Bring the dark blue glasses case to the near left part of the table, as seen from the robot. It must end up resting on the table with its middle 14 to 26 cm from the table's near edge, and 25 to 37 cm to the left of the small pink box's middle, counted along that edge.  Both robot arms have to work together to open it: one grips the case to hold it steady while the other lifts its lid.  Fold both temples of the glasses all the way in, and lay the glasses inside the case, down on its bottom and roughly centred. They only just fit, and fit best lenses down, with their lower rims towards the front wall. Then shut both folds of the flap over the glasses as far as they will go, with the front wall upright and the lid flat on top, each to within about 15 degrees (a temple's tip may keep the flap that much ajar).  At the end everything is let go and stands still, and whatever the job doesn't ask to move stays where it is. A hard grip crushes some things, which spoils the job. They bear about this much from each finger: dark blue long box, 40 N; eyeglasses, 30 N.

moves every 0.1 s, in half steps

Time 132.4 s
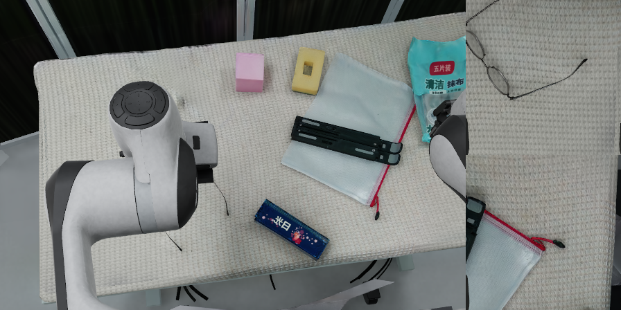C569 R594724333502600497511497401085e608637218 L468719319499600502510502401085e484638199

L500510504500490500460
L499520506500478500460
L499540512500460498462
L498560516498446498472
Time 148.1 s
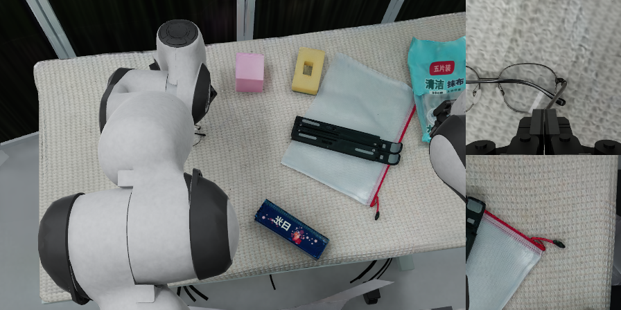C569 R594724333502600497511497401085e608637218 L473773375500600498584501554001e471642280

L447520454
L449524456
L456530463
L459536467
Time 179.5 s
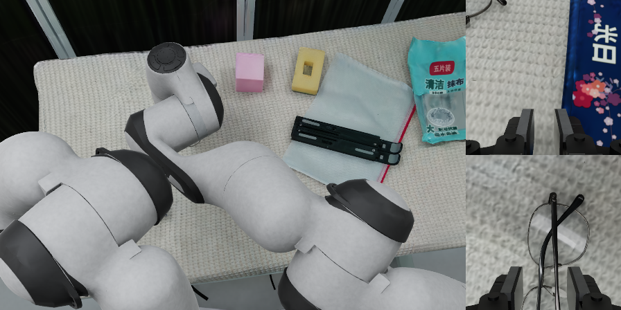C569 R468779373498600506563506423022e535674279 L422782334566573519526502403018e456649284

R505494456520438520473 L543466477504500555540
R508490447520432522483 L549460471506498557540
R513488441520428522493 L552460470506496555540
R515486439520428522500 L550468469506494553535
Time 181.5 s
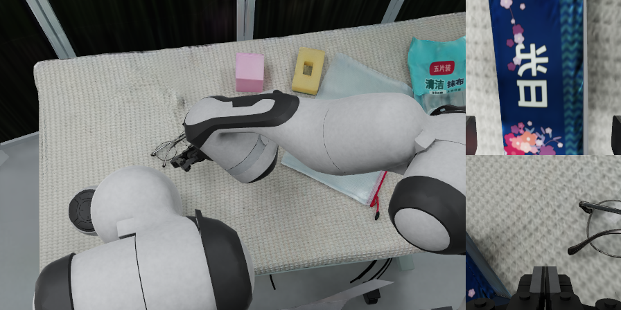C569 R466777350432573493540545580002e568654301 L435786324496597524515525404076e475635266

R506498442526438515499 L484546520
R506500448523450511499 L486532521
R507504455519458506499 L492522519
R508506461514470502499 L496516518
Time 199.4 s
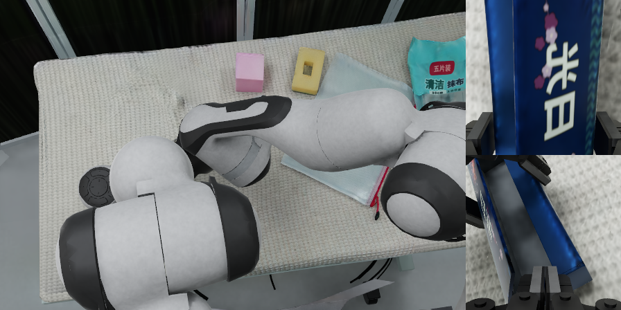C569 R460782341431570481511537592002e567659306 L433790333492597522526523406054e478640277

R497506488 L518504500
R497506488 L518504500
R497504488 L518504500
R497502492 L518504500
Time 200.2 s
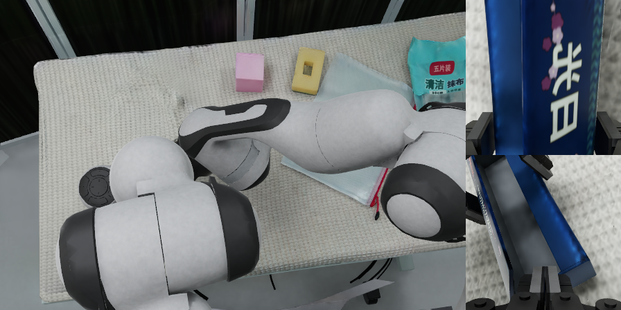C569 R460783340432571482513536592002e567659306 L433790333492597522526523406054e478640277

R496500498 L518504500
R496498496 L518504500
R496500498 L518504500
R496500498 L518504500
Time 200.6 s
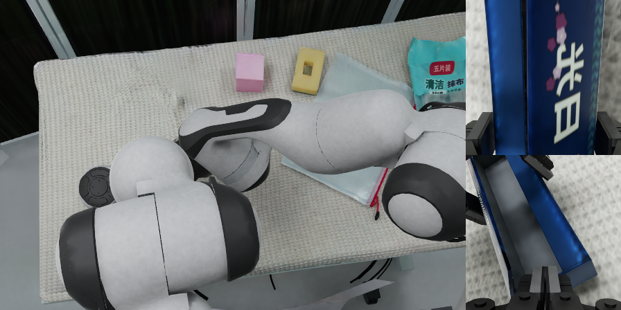C569 R460783340431570482513536592002e567659306 L433790333492597522526523406054e478640277

R496500500 L518504500
R496500500 L518504500
R496500500 L518504500
R496500500 L518504500
R496500500 L518504500
R496500500 L518504500
R496500500 L518504500
R496500500 L518504500
R496500500 L518504500
R496500500 L518504500
R495498508 L508502499
R492496513 L500502500
R492496513 L500502500500502496524
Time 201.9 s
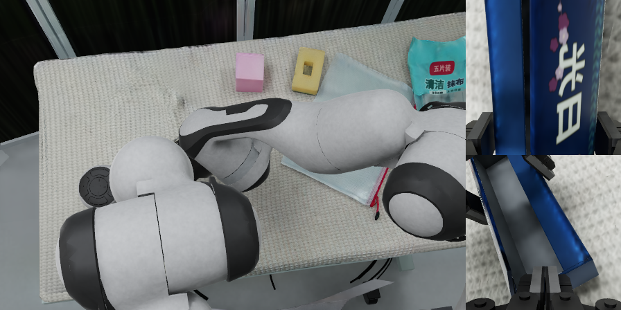C569 R460782340431570482513536592002e567659306 L433790333492597522526523406054e478640278

R492496513 L500502498500500496524
R495498511 L500502498500500496524
R497500512 L498498500502500498517
R503504510 L498494504502500498508
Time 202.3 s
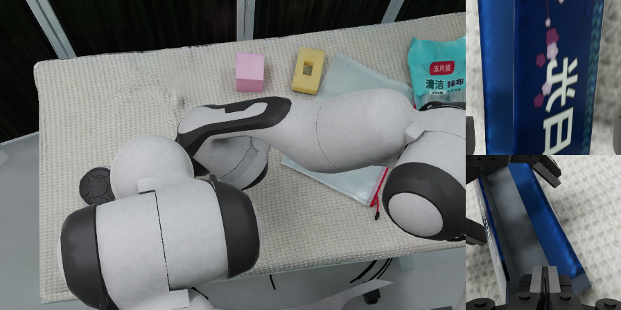C569 R458781341430569482512536593002e567659306 L434792332493598521526522406078e478641278

R505508509 L497490506
R508508505 L497488508
R508506505 L497488508
R506504503 L497490506
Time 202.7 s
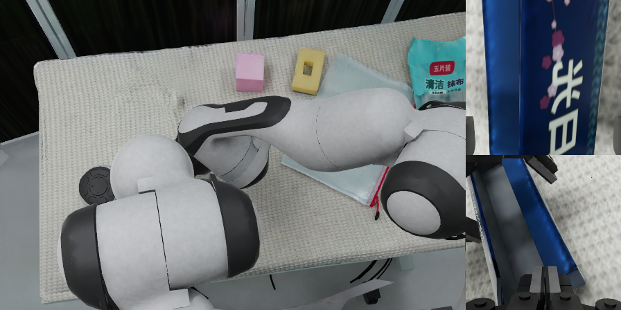C569 R459782342431570482512536592002e567660307 L434792333493598521526522406078e478641278

L498490502
L498492500
L500492498
R494498497 L502494498
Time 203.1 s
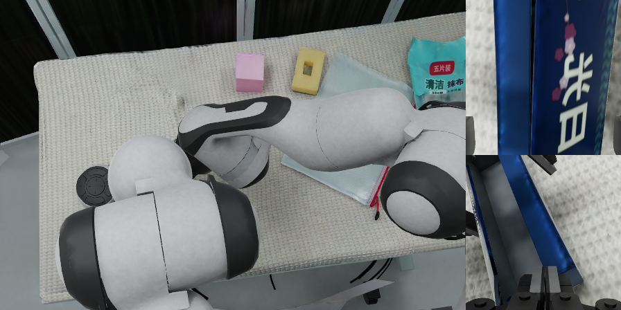C569 R459782342431570482512536592002e567660307 L433791334493597522527523406078e478640278

R490496497 L502498496
R490496497 L503472490
R494498499 L502446482
L502418480
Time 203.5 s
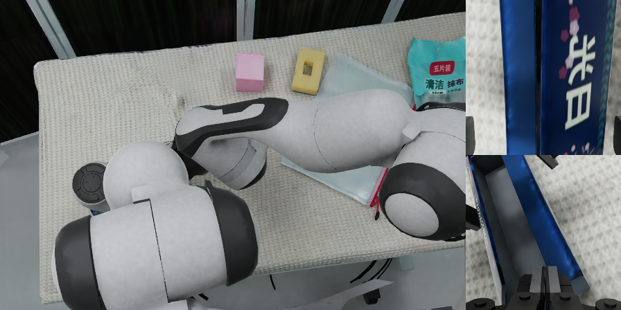C569 R458782341431570481512537592002e567660306 L431787334492598521524522405078e477638274

L508400479
L517390478505494494500e424446300
L517384478505494492500e421456284
R503500488 L510402479505494489500e428470315
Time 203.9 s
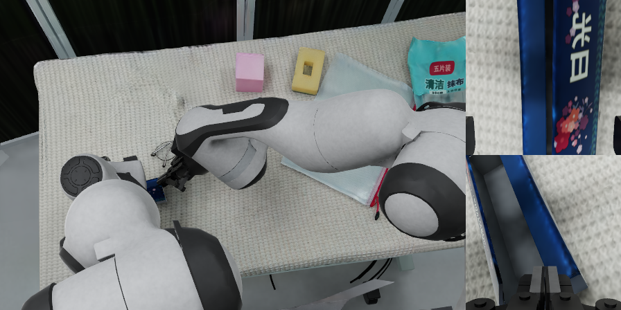C569 R458782341431570482512536592002e567660306 L430777332494598520523521405078e472632258

R507498473 L498416482506494487500e439480344
R511498459 L484432482506494485500e449490378
R516498449 L477452487508494481500
R521502442 L482472500506496481500
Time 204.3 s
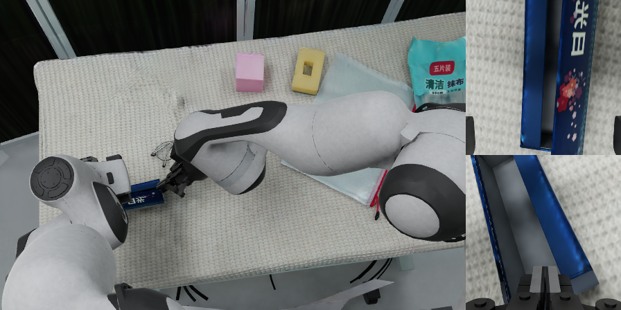C569 R457783337431570481512537592002e566660306 L427768328501598521527520406078e464630241

R525504440 L485488510504500482500
R529504441 L488494521503504476460
R530504443 L485494528502504468460
R529502459 L480494532502506464460
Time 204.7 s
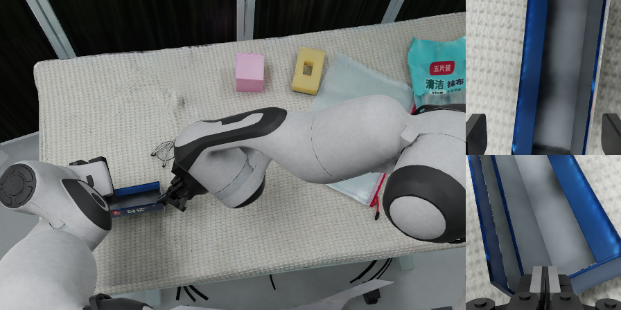C569 R458784330431569481512538592002e567659305 L427768328518596523530517406060e461631241

R527502471 L472494533502506464460
R542474487 L464496534502508466460
R557444498 L458498536499508472460
R559436515499514494540 L454508535494510477464
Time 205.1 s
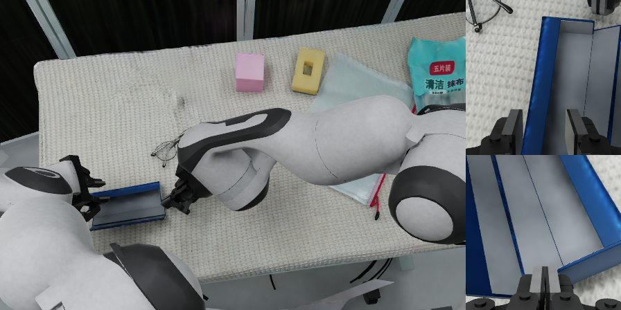C569 R461782330431570482513537592003e568657304 L426765330543586527532514406021e466632254

R554436522491530491540 L454522531492512477474
R544454525484548484540 L463540526491510471484
R536474524480560482540 L465552524494510467494
R529490527476568479536 L469570523494508467500
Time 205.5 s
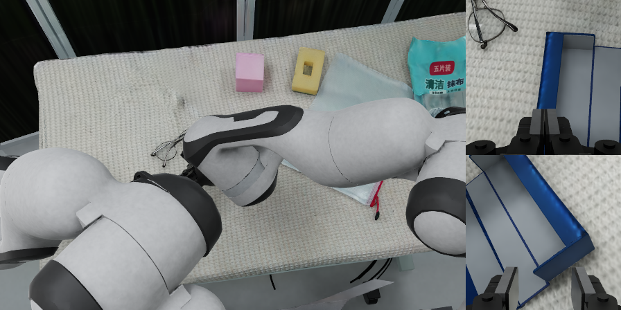C569 R465776336432573492536543583036e570652300 L423766332559577525531507405001e469640275

R525500529476570477527 L475584523495508469500
R522502535474572477518 L483596526495508469500
R517502542476572477509 L487600527497508472499
R513498548478572477500 L489582525498508480499
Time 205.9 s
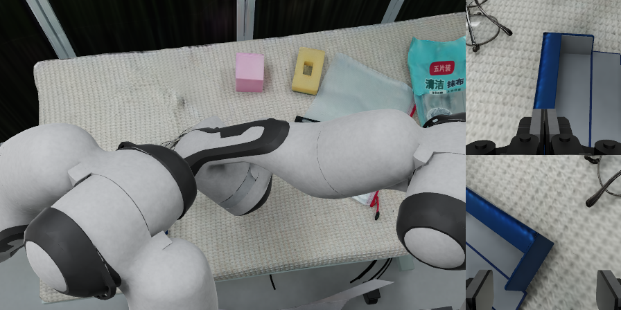C569 R467777341440580504567547558059e566651296 L422774333571566523529501404001e462651289

R513498546480568480500 L487562523499506490499
R512494536486554484500 L490542521
R512494536486556484500 L491526523
R514494540482562484500 L496520522
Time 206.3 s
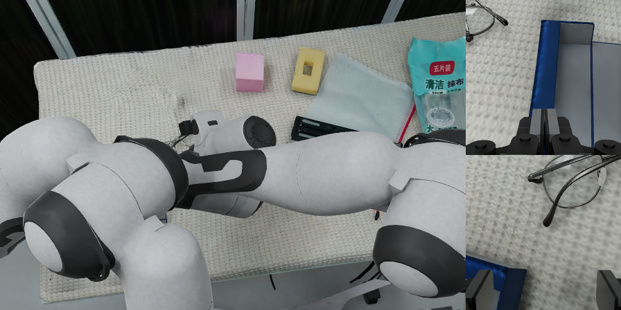C569 R467778347451586512584544532059e559651288 L421778333574564521528499404001e459656294

R515496546478568481500 L496518520
R513496546476572481500 L496520514
R511496549474576481500 L497518508
R508502551474576481500 L498514502
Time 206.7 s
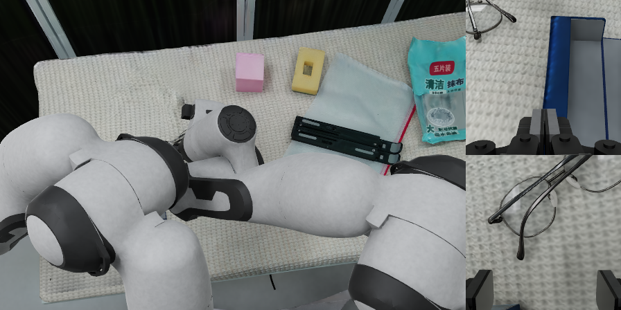C569 R469776353465592516593536495059e552652279 L421780336574564521527500404001e459658296

R508510555474576481500 L498506500
R508516557476574479500
R507518561476574479500 L498494500
R505518561476574479500 L500492500
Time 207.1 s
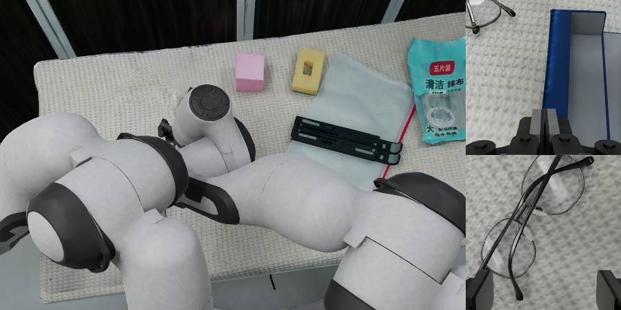C569 R470776360480597514587524457059e546657276 L420781336574564521527500404001e459659297

R503518561476574479500 L502494500
R503518561474574479500 L502494500
R502518559478568479500 L502494500
R500518554480562482500 L502494500
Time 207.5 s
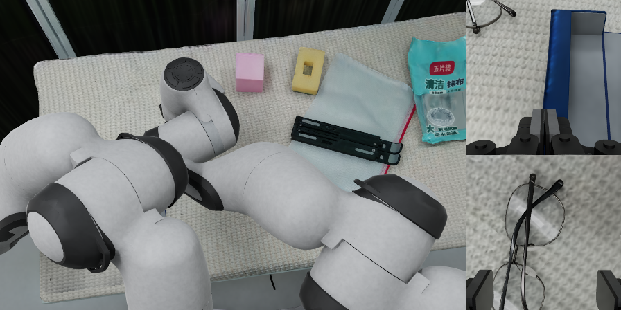C569 R470777367494600507568509427059e541664278 L420781336574564521527500404001e459659297

R499518546483548486500 L502494500
R500516538487538489500 L502494500
R503514528491524493500 L502494500
R502510520494514495500 L502496498
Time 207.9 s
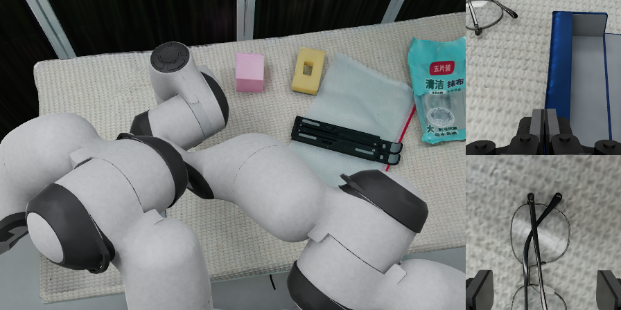C569 R470778371500600502554502416059e538670282 L420781336574564521527501404001e459659296

R502508514496508498500 L502498498
R505504511496504500500 L502500496
R507504509 L502502496
R507502509 L502502496
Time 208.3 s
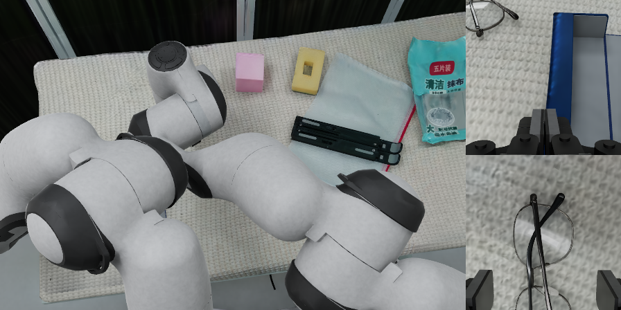C569 R470778371501600502553501415059e537672282 L420780336574564521527501404001e459659296

R507502509 L502502496
R503502506
hold
R494504497
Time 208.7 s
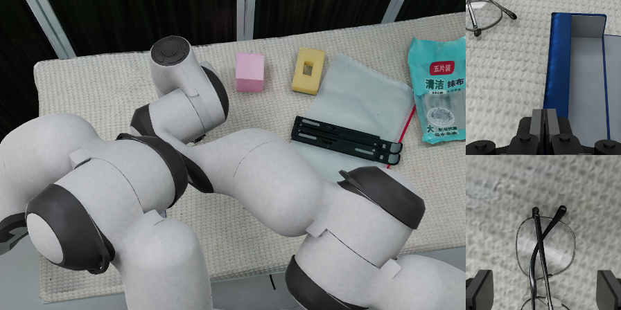C569 R471778373501600501552500415059e538672284 L421781336574564521527500404001e459659296

R493502493
R495502493
R496500496
hold
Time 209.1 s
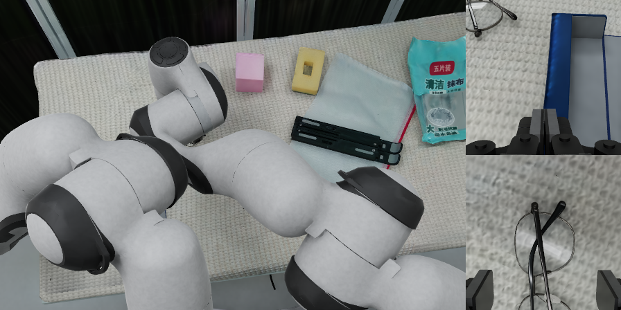C569 R470779372501600501552500415059e537672284 L421781336574564521527500404001e458659296

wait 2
Le484484480
Le464472460
Le446462442
L498492502e438458429
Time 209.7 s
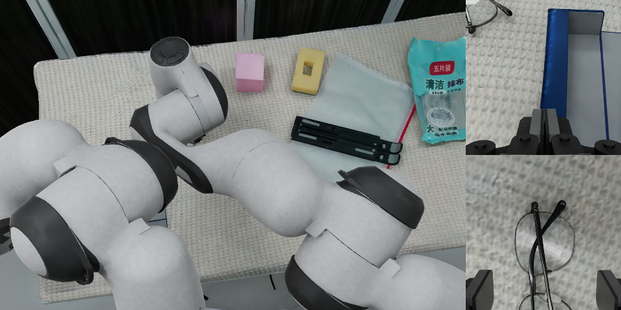C569 R470779372501600500552500415059e538672284 L421782336574564519526499403001e454656292

L496488502e434460422
L496490500e434466420
L500496500e436474420
hold
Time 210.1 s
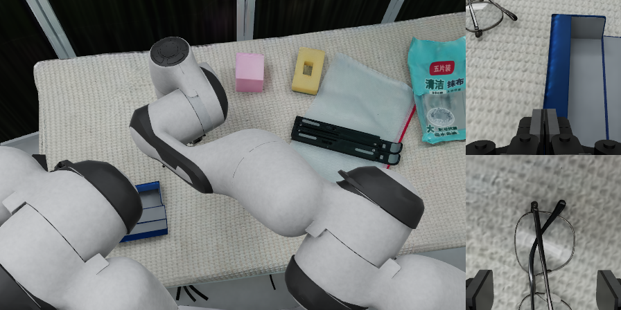C569 R470779372501600500552500415059e538672284 L420780335574564522528500404001e445651281

L504506500
L504510500
L502510502
L500506504
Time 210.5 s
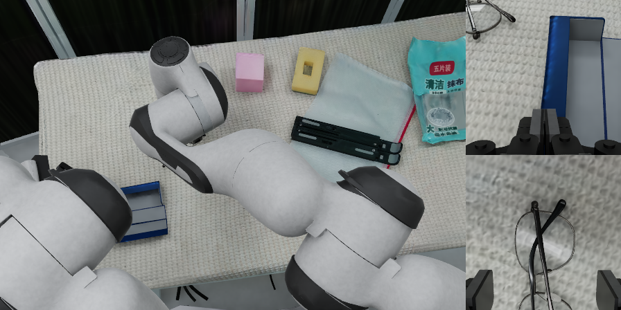C569 R470779372501600500552500415059e538672284 L421780335574564521527500404001e443650278

L496504502
L492502501
L492500499
L494500501
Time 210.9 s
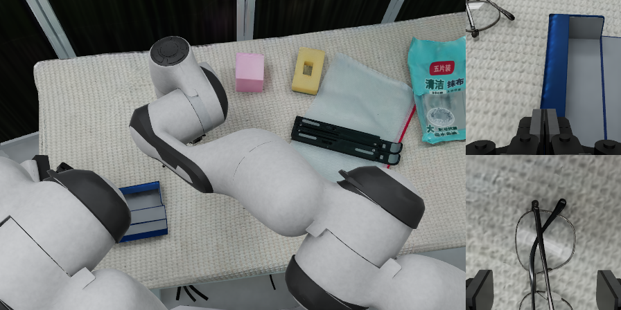C569 R470779372500600500552500415059e538672284 L421781335574564521527500404001e442650277

L496500504
L498500504
L500500504
hold
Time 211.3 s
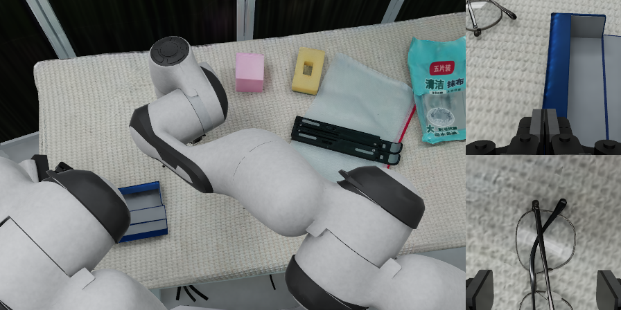C569 R470779372500600500552500415059e538672284 L421780335574564521527500404001e442650277

hold
hold
hold
hold
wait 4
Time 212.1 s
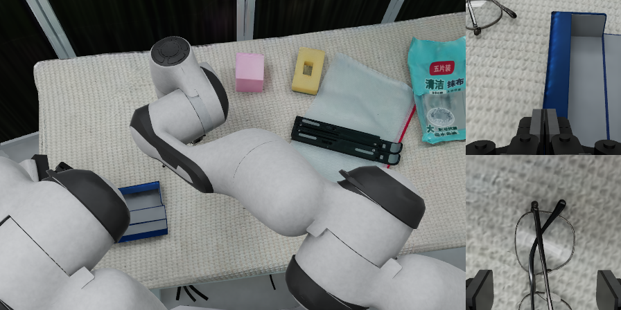C569 R470779372500600500552500415059e538672284 L421781336574564521527500404001e442651278

hold
hold
R508524505500498498500 L502506498500510500499
R513546510500496498500 L504512498498520500499
R513544511 L502512500500518500499
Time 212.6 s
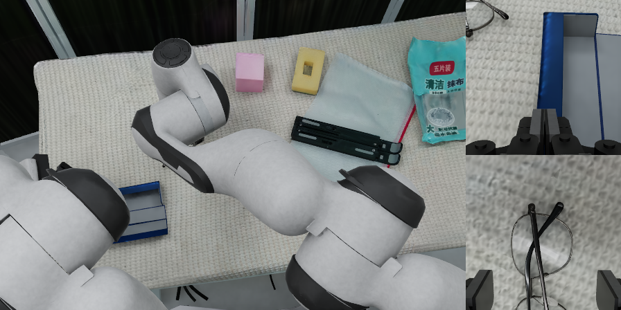C569 R471781372500600500553500415059e538672284 L421781335575564517523499403001e442651278

R509552513 L502512504502512500499
R503552512 L502508504502506500499
R499554510 L502510500
R495552508 L500510500
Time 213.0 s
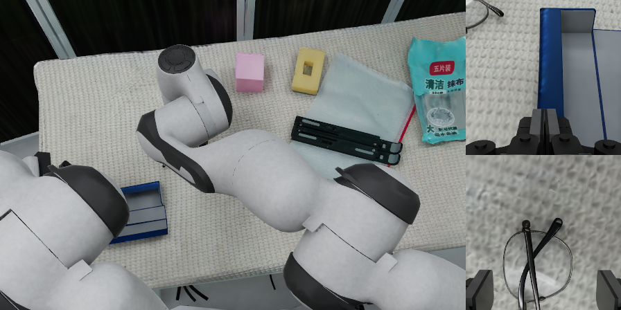C569 R473787372501600500554499416059e537674285 L421782335575564514520498402001e441653280

R495544509 L500510500
R495536509 L500514500
R495532511 L500516500
R493524511 L500514500504504502499
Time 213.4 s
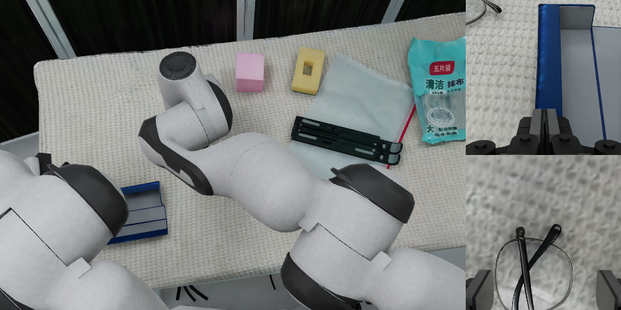C569 R473791372501600500554499416059e536676286 L421784335576564514520497402001e441654280

R493524511 L500514502506504503499
R493526511 L500518502506504503499
R492526513 L500518502506504503499
R492522513 L500524502506504503499
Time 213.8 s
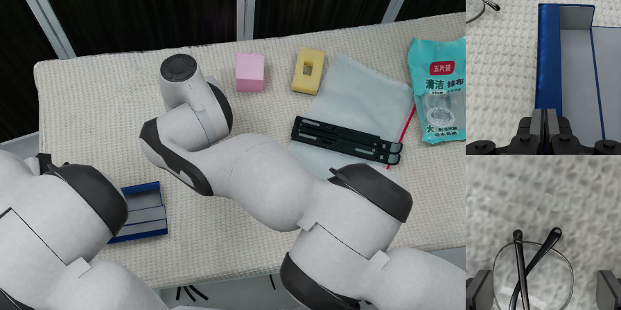C569 R473793372501600500554499416059e536677286 L421784335576564514520497402001e441654281

R492518513 L500528502506504503499
R493514511 L500528502506504503499
R493514511 L500528502506504503499
R493514511 L500528502506504503499
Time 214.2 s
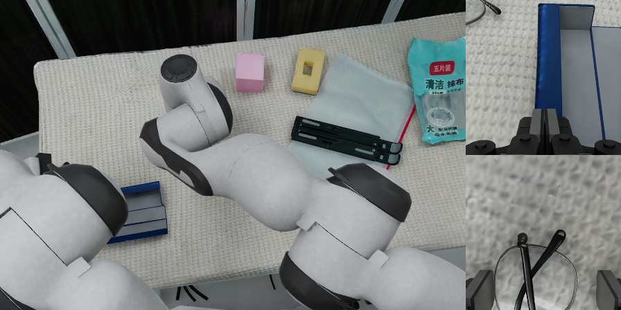C569 R473794372501600500554500416059e536678287 L421784335576564514520497402001e440654281

R493512509 L500528502506504503499
R493510509 L500528502506502503499
R493510507 L500528502506502503499
R495510508 L500528502506502503499
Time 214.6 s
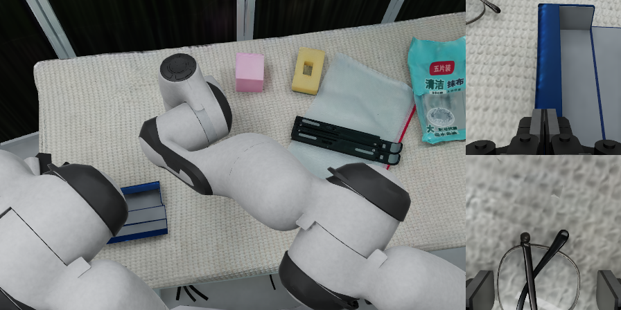C569 R473794373501600500554499416059e536678287 L421784335576564514520497402001e440654281

R495510508 L500528502506502503499
R495510508 L500528502506502503499
R495502508 L500528502506502503499
R495494508 L500528502506502503499
R495494506 L500528502506502503499
R498494504 L500528502506502503499
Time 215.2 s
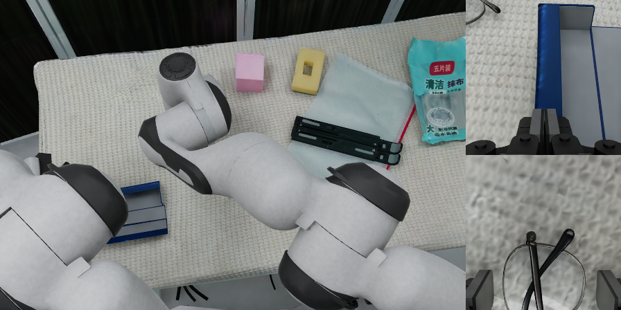C569 R472793373501600500554500416059e536679287 L421784335576564514520497402001e440654281

R498494502500500500486 L500528502506502503499
R500494502500500500486 L500528502506502503499
R502496500500500500489 L500528502506502503499
R504500496 L500528502506502503499
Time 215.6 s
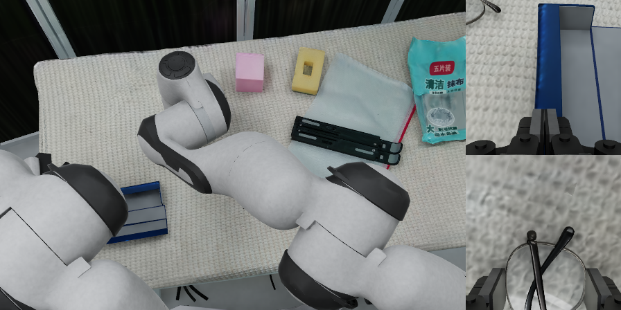C569 R472793374500600501554500416045e536679287 L421784335576564514520497402001e440654281

R504500496 L500528502506502503499
R504500496 L500528502506502503499
R504500496 L500528502506502503499
R504500496 L500528502506502503499
R504500496 L500528502506502503499
R504500496 L500528502506502503499
R504500496 L500528502506502503499
R504500496 L500528502506502503499
R504500496 L500528502506502503499
R504500496 L500528502506502503499
R504500496 L500528502506502503499
R504500496 L500528502506502503499
R504500496 L500528502506502503499
R504500496 L500528502506502503499
R504500496 L500528502506502503499
R504490496 L500528502506502503499
R504480496 L500528502506502503499
R504462496 L500528502506502503499
R504442496 L500528502506502503499
R500418482500502498500 L500528502506502503499
R498400468498506498500 L500528502506502503499
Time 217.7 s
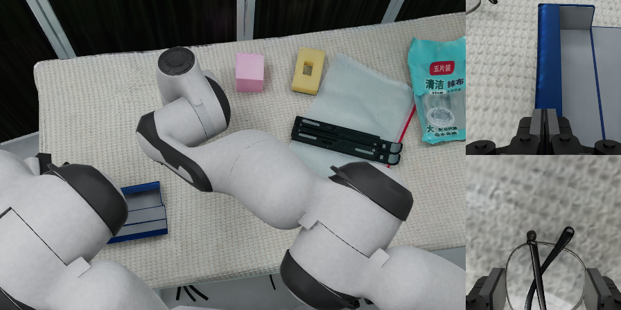C569 R470788374499600501554501416045e536677286 L421784335576564514520497402001e440654281

R485414422498518496500 L500528502506502503499
R477438385498530496500 L500528502506502503499
R472464356501536494500 L500528502506502503499
R471480344501538494500 L500528502506502503499
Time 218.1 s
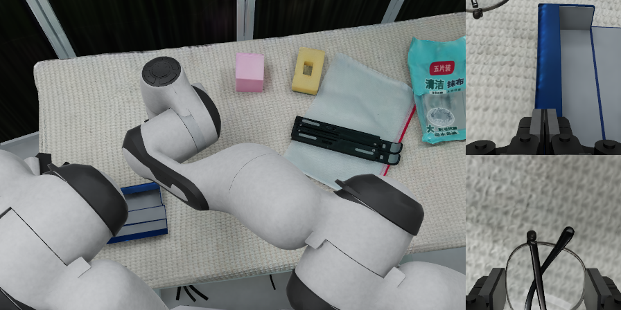C569 R464781359499600498543499410045e537670278 L421784335576564514520497402001e440654281

R473484348503540494500 L500528502506502503499
R474484354505542494500 L500528502506502503499
R470484372504538496500 L500528502506502503499
R462484387504532496500 L500528502506502503499
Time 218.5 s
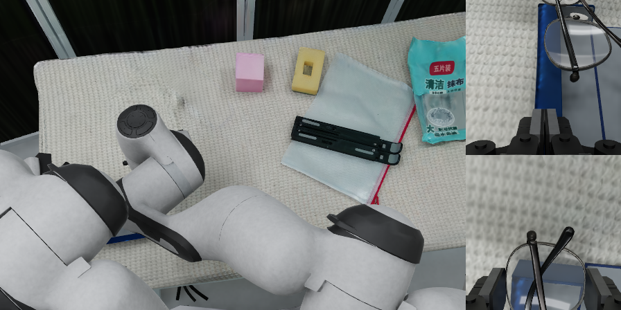C569 R456782336500600498526498404045e536666267 L421784335576564514520497402001e440654281

R457488417504522496500 L500528502506502503499
R454490441506514499500 L500528502506502503499
R461492468506508499500 L500528502506502503499
R466494484506506499500 L500528502506502503499
